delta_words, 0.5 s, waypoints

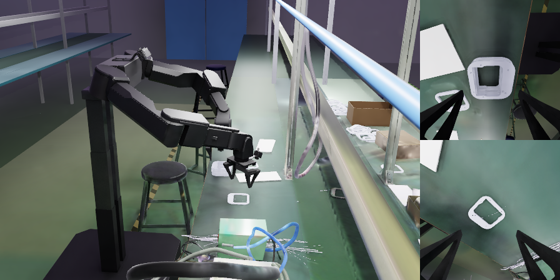R 122 724 1519, 0 100 0, 63 0 -77, 99. L 56 745 1794, -1 100 -2, -99 0 11, 99. Camera 809, 0 34 94, 100 0 0

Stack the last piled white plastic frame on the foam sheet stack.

R left 1 down 2 away 1 tipaway 0 open 1 L right 128 down 18 away 73 tipaway 1 ccw 13 open 1
